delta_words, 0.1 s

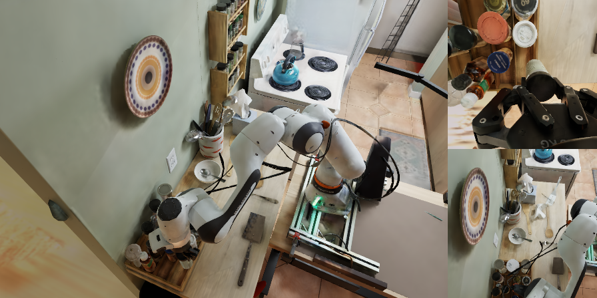R -147 1017 366, 0 100 -1, 92 -1 -40, 51. Camera 1193, 0 75 66, 100 0 0

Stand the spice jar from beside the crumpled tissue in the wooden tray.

R left 22 down 10 near 10 ccw 2 close 40
